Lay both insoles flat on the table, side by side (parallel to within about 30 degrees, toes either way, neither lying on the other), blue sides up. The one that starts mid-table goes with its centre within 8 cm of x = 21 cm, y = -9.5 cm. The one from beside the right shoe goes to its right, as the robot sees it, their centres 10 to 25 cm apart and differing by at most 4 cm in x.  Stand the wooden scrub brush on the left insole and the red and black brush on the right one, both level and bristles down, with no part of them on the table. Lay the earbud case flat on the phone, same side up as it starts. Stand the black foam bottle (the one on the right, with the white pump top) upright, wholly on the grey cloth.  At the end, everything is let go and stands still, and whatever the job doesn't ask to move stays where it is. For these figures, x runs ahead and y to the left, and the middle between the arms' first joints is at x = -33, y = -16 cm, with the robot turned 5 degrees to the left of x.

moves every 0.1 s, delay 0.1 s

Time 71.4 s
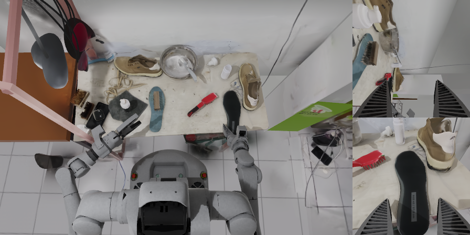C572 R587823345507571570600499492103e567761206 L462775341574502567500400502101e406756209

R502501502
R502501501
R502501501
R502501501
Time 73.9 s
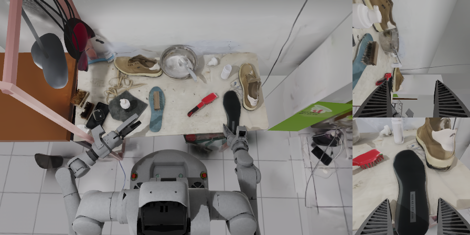C572 R588825345508570571600499491103e566760206 L462775341574502567500400502101e406756209

hold
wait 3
R500500500500501500460
R500500500500501500460
R500500499500500500460 Le491493498
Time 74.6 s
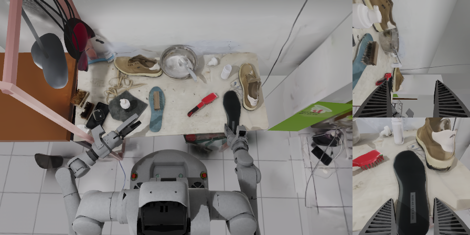C572 R588824346508570571600499491076e566761206 L462775341574502567500400502101e406755209

R499500499499500500465 Le491493498
R499500499499500500466 L499501499
R501500500500500500466
R500488500501500503467
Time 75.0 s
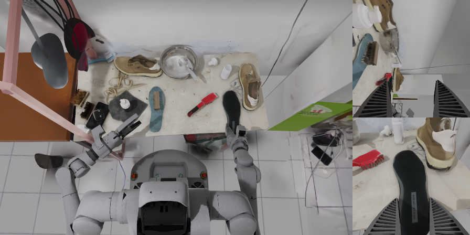C572 R587824346507570571600499491065e566761207 L462775341574502567500400502101e404754209

R499476499501500506490
R480467494501500514490 Le484487498
R463463491502500521490 Le479484498
R450466487502499525490 L499502500
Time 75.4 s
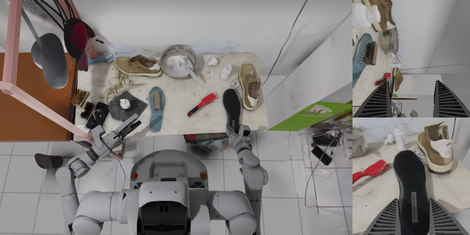C572 R583814344498570572599513490064e564762208 L462774341574501567500400502101e402752209

R444471485502499527490e482501499
R442473486503500528490e483499496 Le486488500
R447476486502500527490 Le483485500
R444476491502500529490
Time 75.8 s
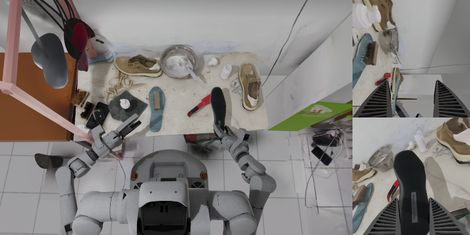C572 R560801339471561574587550493064e557763208 L462775341574502567500400502101e398750208

R443475498502500530490e481500501
R444473506502500530490e488499500 L510499506
R449477509502500529490 L520499511e496501507
R450477516502500529490 L532499520e502509514
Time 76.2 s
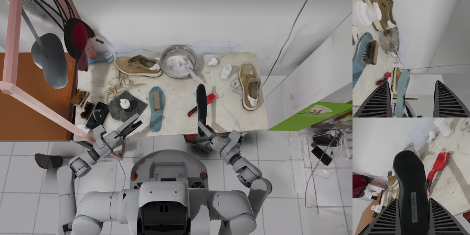C572 R537790338448542575559581495064e549763209 L464775342574502567500400502101e397749210

R449473522503500530490e488502506 L541499527
R451474525503500529490e493500503 L546497532
R456477523502500528490 L547496534
R465482518502500522490 L547496532
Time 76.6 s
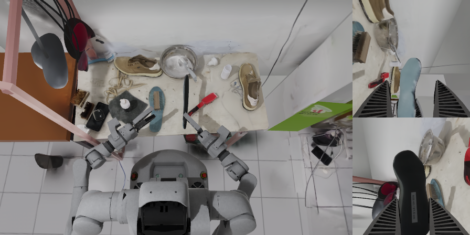C572 R516779346436515575521598498064e543764212 L482776351575502567500400503101e401756217

R472483516502500517490e497500502 L546496531
R486491509501501509490e511499494 L540497523
R498499503 L535498517
R500502499 L529500511
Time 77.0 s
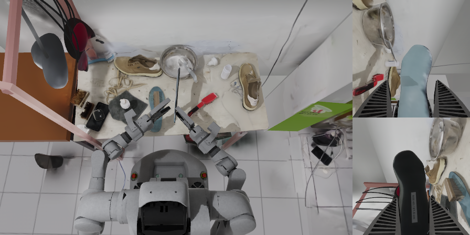C572 R506774351435501576501600500064e542764213 L500775361575502567500400502101e409764226

L524500507
Re509500497 L512501504
Re509500497 L502501502
L498502501
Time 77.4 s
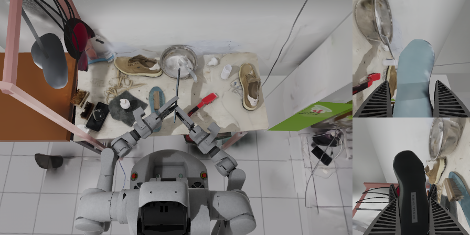C572 R506774351435501576501600500064e543764212 L508774363574501567500400502101e414767229

L499502500
L499502500
L499502501
L500503499
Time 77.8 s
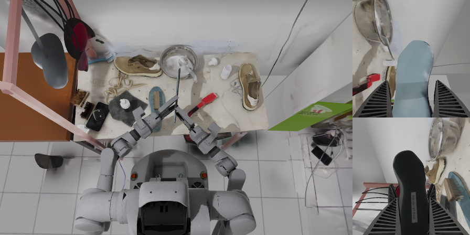C572 R506774351435501576501600500064e544764211 L508774364574501567500400502101e414767229

L500502499
hold
hold
hold
